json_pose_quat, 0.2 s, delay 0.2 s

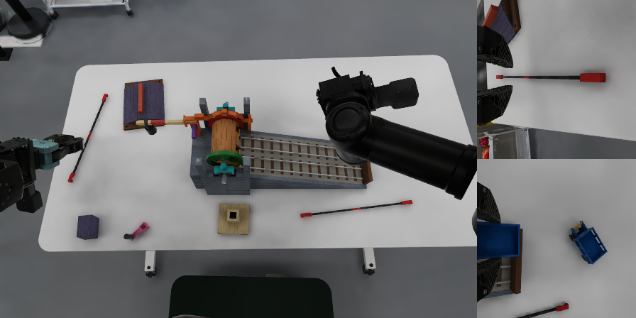R 520 -280 97, 3 -40 -92, -100 -4 -1, 46. L 545 483 58, 66 -12 -74, 18 98 0, 25. Camera 146 -4 860, 39 4 -92, 2 -100 -4
{"right": {"position": [0.520, -0.280, 0.097], "rotation": [0.135, 0.707, -0.678, 0.151], "gripper": 0.046}, "left": {"position": [0.545, 0.483, 0.058], "rotation": [0.361, 0.083, 0.928, -0.034], "gripper": 0.025}}

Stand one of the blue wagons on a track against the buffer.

{"right": {"position": [0.513, -0.281, 0.091], "rotation": [0.141, 0.696, -0.689, 0.146], "gripper": 0.001}, "left": {"position": [0.545, 0.483, 0.059], "gripper": 0.024}}
